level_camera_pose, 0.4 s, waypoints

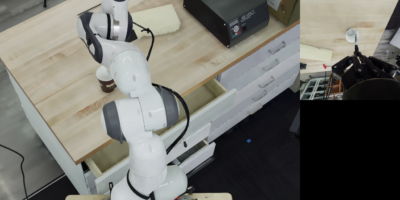R -196 1337 1166, -25 95 17, -80 -11 -59, 14. Camera 1777, 0 83 56, 100 0 0
R451834541475595517420489441014

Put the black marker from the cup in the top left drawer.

R480837532485598511405483525000
